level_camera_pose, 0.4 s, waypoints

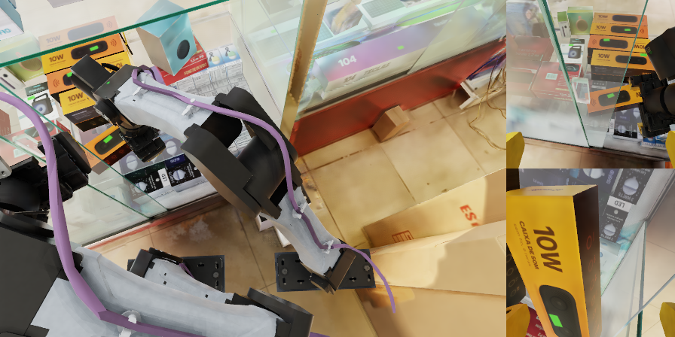R -268 591 304, -31 94 17, 61 33 -72, 84. L -298 340 135, -45 54 71, 85 2 52, 93. Camera 1137, 1 94 35, 100 -1 0
R433648326469594517561533428084 L425585284455554571585502552093

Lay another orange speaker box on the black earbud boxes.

R425647330468594510565529430086 L425585284455554571586503552093
